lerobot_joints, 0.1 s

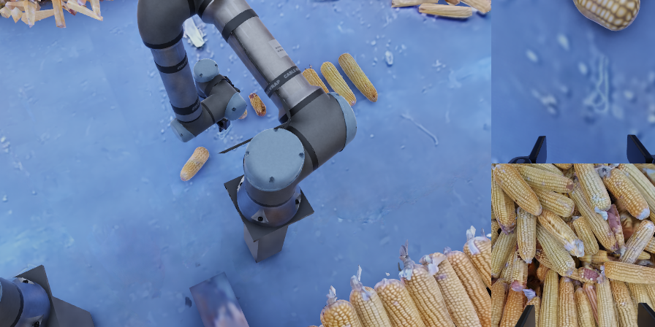R joints -73 -53 -112 -78 82 15, 368 -368 843, 46 -1 -89, 0 -100 1, 87. L joints 103 -162 -118 10 90 71, -455 337 78, 0 0 -100, 85 52 0, 72. Camera 327 82 1410, -40 20 -90, 44 90 0
{"right_j1.pos": -72.6, "right_j2.pos": -53.0, "right_j3.pos": -112.4, "right_j4.pos": -78.3, "right_j5.pos": 81.8, "right_j6.pos": 14.9, "right_grip.pos": 99, "left_j1.pos": 103.0, "left_j2.pos": -161.8, "left_j3.pos": -118.3, "left_j4.pos": 10.2, "left_j5.pos": 90.0, "left_j6.pos": 71.4, "left_grip.pos": 82}

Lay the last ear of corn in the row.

{"right_j1.pos": -72.6, "right_j2.pos": -53.0, "right_j3.pos": -112.4, "right_j4.pos": -78.3, "right_j5.pos": 81.8, "right_j6.pos": 14.9, "right_grip.pos": 100, "left_j1.pos": 118.3, "left_j2.pos": -165.6, "left_j3.pos": -125.2, "left_j4.pos": 20.8, "left_j5.pos": 90.1, "left_j6.pos": 86.7, "left_grip.pos": 81}
